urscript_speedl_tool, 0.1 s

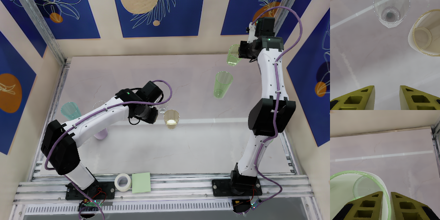R 340 685 705, 0 75 66, 99 6 -8, 7. L -81 801 451, 13 93 34, 92 2 -40, 24. Camera 948, -1 86 51, 100 2 0

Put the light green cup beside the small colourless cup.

speedl(in_tool([-0.031, -0.127, 0.014, 0.10, -0.12, -0.12]), a=5) # right
rq_move(255) # right
speedl(in_tool([-0.033, -0.077, -0.029, 0.01, 0.00, -0.09]), a=5) # left
rq_move(187) # left
